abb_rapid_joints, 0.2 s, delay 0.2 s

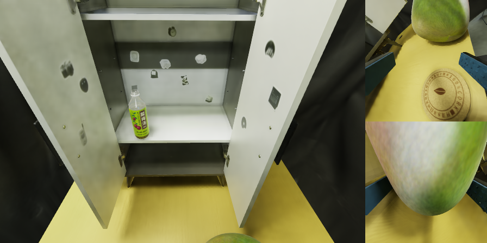R joints -128 36 70 -106 -8 -19 -13, 237 -297 52, 65 65 -40, 70 -30 65, 94. L joints -67 -66 150 -98 125 8 -76, 222 58 77, 48 -81 -35, -76 -17 -63, 94. Torso joints 283. Base. Camera 56 -1 812, 81 -2 -58, -2 -100 0
T_ROB_R: MoveAbsJ [-127.6,35.9,70.3,-105.9,-7.8,-19.5,-13.4], vmax, fine, tool0;
T_ROB_R: g_MoveTo 94.0;
T_ROB_L: MoveAbsJ [-67.2,-65.6,150.5,-97.7,125.1,7.6,-76.1], vmax, fine, tool0;
T_ROB_L: g_MoveTo 94.0;
Set_torso [282.9];
Set_base [0.0,0.0,0.0];

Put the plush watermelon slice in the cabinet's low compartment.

T_ROB_R: MoveAbsJ [-127.6,41.8,67.8,-99.7,-5.0,-27.7,-20.9], vmax, fine, tool0;
T_ROB_R: g_MoveTo 93.7;
